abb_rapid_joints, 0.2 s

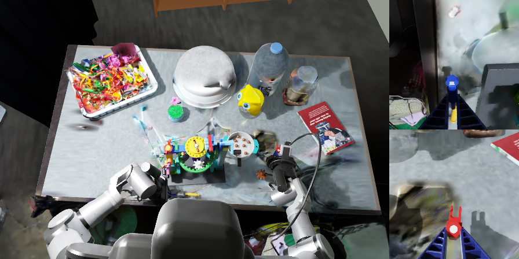R joints -22 -36 24 -60 -3 12 -45, 520 -389 45, 83 -6 -56, -6 -100 2, 18. L joints -26 34 -42 -96 47 70 -50, 300 84 40, 4 -27 -96, 99 10 1, 11. Camera 39 -12 1326, 40 0 -91, 5 -100 2
T_ROB_R: MoveAbsJ [-21.7,-36.4,23.8,-59.6,-2.7,11.9,-45.5], vmax, fine, tool0;
T_ROB_R: g_MoveTo 17.7;
T_ROB_L: MoveAbsJ [-25.7,34.2,-41.5,-96.4,47.2,70.5,-49.9], vmax, fine, tool0;
T_ROB_L: g_MoveTo 11.3;

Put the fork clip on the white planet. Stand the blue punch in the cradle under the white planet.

T_ROB_R: MoveAbsJ [-21.4,-36.5,23.7,-60.3,-2.8,12.3,-45.4], vmax, fine, tool0;
T_ROB_R: g_MoveTo 4.4;
T_ROB_L: MoveAbsJ [-25.9,34.2,-41.4,-96.6,47.2,70.6,-50.1], vmax, fine, tool0;
T_ROB_L: g_MoveTo 0.0;
